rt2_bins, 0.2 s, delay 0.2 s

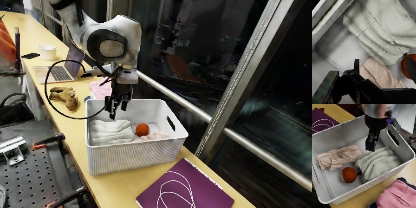R 545 57 173, 0 0 -100, 87 49 0, 72. Camera 292 -411 548, 60 63 -49, 78 -58 21

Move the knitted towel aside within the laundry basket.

0 125 131 105 128 128 128 45
